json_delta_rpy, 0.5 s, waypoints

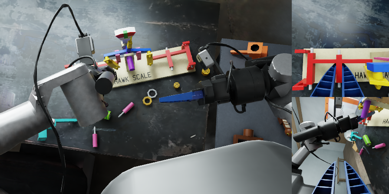R 312 -85 159, 8 100 -6, 20 -7 -98, 18. L 470 73 42, 50 -8 -86, -2 -100 8, 12. Camera 126 7 869, 28 -7 -96, -23 -97 0

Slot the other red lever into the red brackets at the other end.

{"right": {"position": {"x": 0.0, "y": -0.2, "z": -0.1}, "rotation": {"roll": 0.0, "pitch": 0.0, "yaw": -0.1}, "grip": 0.19}, "left": {"position": {"x": -2.1, "y": 1.5, "z": 0.7}, "rotation": {"roll": 0.1, "pitch": -0.2, "yaw": -2.6}, "grip": 0.00}}
